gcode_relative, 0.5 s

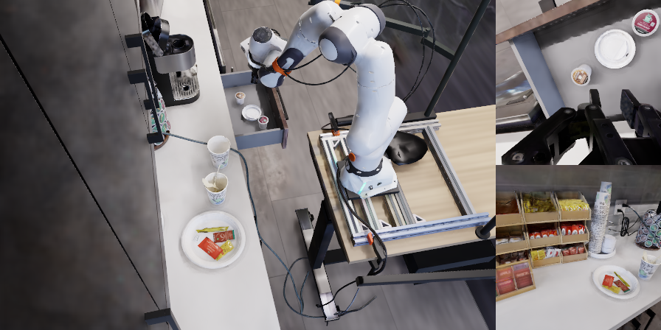R 316 -508 113, 2 -32 -95, 32 90 -30, 28. Camera 563 839 1484, -9 -55 -83, -99 16 0

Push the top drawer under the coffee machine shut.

G91 G1 X-58.0 Y-27.3 Z7.0 A3.3 B-10.3 C6.8 S28.0
